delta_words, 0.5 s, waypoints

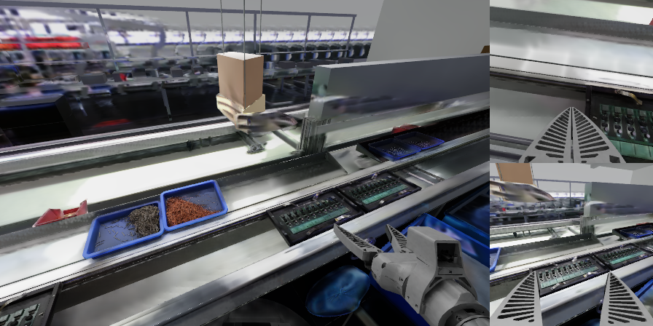R 291 409 327, 1 36 93, 100 1 -1, 119. L -848 544 65, -27 83 49, 85 -3 52, 0. Base. Camera 595, 0 54 84, 100 1 0

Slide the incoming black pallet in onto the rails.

R right 0 L right 8 down 48 away 7 B499500500
